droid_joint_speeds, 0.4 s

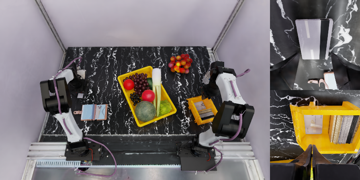R joints -13 88 69 -65 13 62, 265 -372 122, 6 -24 -97, -97 -25 0, 0. L joints 11 112 73 -41 3 15, 348 380 15, 17 -1 -98, -7 -100 0, 64. Camera -172 14 963, 50 1 -86, 0 -100 -1

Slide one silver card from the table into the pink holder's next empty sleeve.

[0.00, 0.00, 0.00, 0.00, 0.00, 0.00, 1.00, 0.00, 0.00, 0.01, 0.05, -0.01, 0.00, 0.26]
